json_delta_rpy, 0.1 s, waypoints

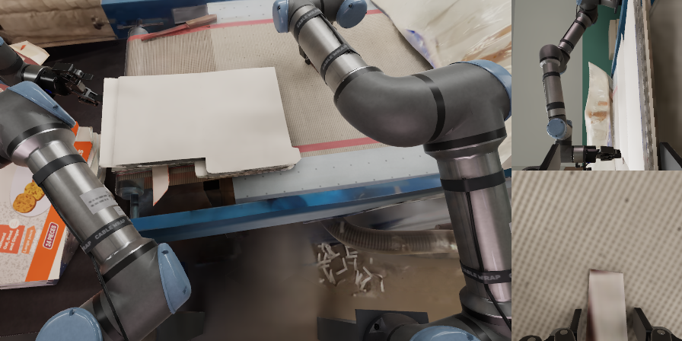R 861 -156 11, 0 0 -100, 61 -80 0, 50. L 623 479 103, -18 -98 0, 0 0 -100, 88. Camera 73 -6 760, 42 4 -90, 4 -100 -2

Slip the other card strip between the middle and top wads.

{"right": {"position": {"x": 0.2, "y": 0.1, "z": 1.0}, "rotation": {"roll": -0.1, "pitch": -0.2, "yaw": 0.2}, "grip": 0.11}, "left": {"position": {"x": 0.4, "y": -0.3, "z": 0.6}, "rotation": {"roll": 0.1, "pitch": -0.3, "yaw": 0.0}}}
